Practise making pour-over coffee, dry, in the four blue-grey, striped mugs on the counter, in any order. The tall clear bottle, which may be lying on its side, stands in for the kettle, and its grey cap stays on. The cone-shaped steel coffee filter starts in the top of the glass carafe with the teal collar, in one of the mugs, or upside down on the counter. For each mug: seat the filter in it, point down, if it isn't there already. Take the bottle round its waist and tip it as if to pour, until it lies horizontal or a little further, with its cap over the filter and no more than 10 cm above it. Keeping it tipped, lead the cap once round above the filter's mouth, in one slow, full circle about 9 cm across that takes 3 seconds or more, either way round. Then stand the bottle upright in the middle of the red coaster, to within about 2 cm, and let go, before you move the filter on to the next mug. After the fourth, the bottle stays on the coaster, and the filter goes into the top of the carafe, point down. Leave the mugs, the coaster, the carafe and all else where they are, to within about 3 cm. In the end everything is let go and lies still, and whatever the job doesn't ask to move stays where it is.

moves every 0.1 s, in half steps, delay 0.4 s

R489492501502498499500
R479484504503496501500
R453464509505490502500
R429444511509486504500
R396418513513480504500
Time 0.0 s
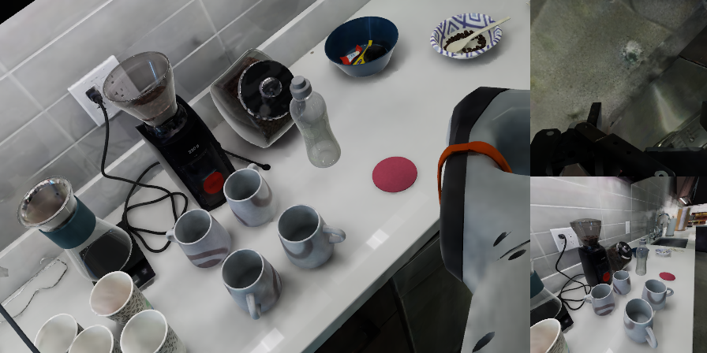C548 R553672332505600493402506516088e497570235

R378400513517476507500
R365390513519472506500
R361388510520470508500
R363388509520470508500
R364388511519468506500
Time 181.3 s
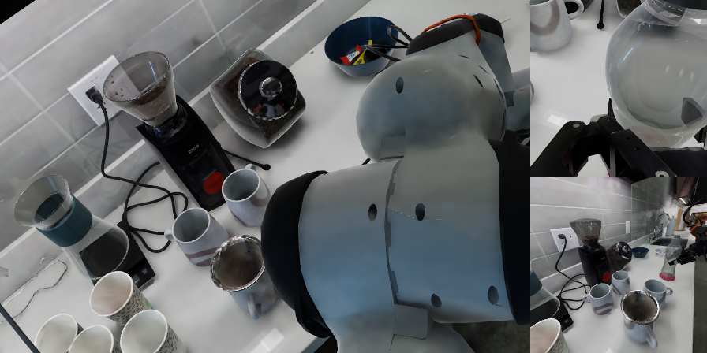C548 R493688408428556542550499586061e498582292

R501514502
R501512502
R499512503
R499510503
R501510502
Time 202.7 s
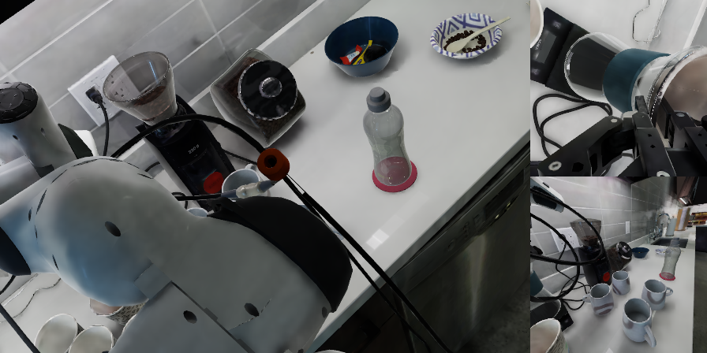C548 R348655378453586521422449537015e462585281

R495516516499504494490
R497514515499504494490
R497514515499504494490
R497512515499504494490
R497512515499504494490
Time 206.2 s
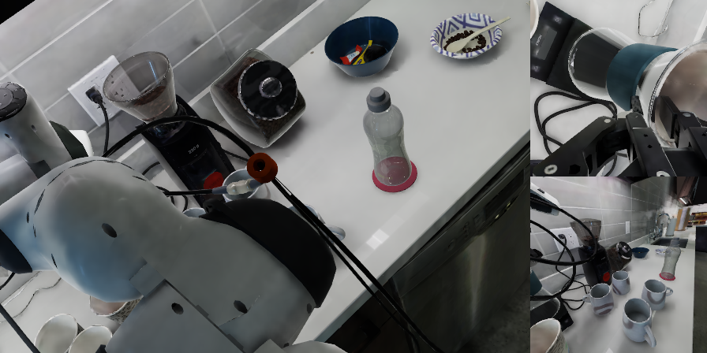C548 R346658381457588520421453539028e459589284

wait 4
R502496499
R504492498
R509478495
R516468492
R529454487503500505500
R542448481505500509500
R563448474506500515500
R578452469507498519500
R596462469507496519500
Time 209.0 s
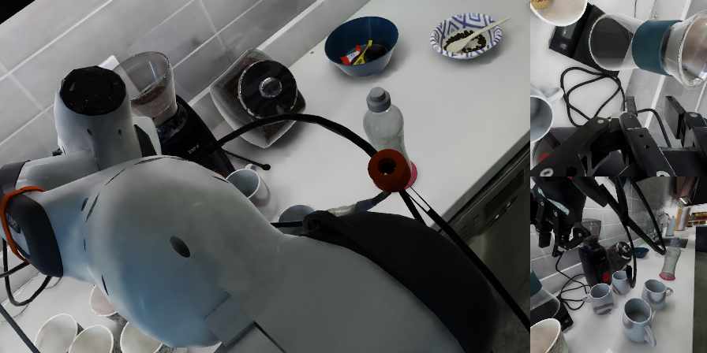C548 R375644374444578528431437535032e482572265

R497494499
R497494499
R498494501
R498494501
R498494501
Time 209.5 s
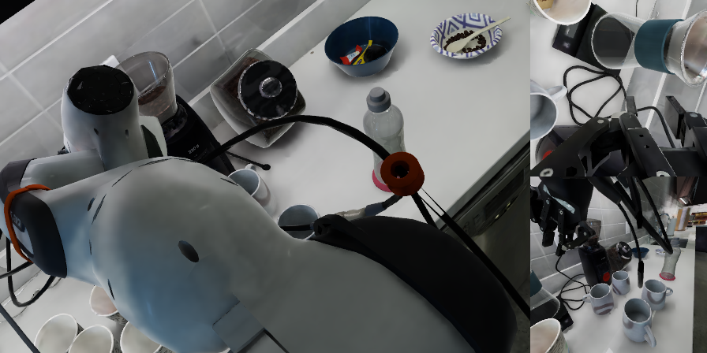C548 R377644374443577528431437535032e483572264

R498496501
hold
hold
hold
hold
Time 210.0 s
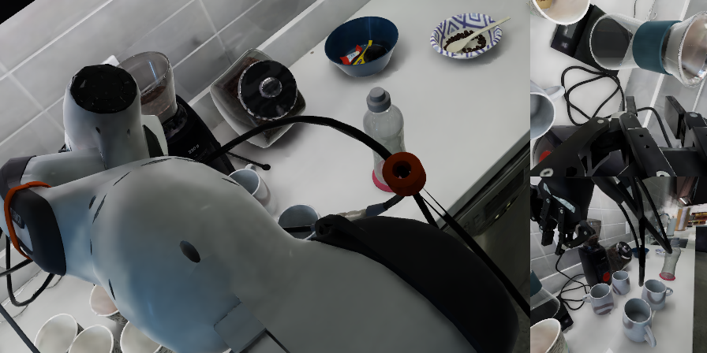C548 R377643374442577528431436534032e483572264

hold
hold
hold
hold
hold
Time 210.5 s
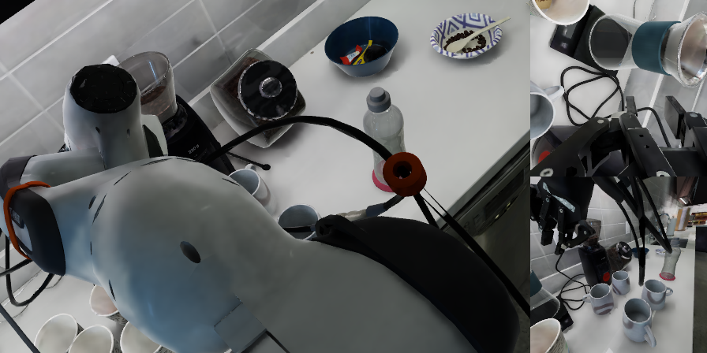C548 R377643373442577528431436534032e483572264

hold
hold
hold
hold
hold
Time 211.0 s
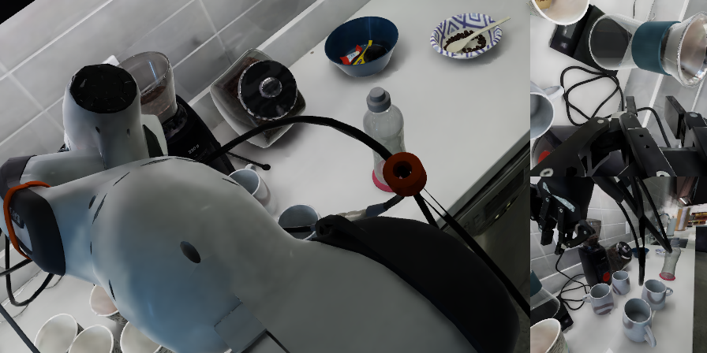C548 R377643373442577528431436534032e483572264

done
